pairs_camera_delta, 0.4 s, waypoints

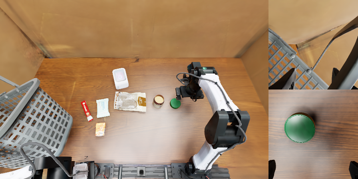R 295 48 808, 0 48 88, 100 -2 1, 92. L -583 141 421, -44 -70 56, 35 -71 -61, 42. Camera 858, -1 -47 -88

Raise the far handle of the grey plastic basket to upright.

R: grip=-1 | L: position x=-3 y=-5 z=-6 rotation rx=-8.6 ry=-11.4 rz=+13.6 grip=-11
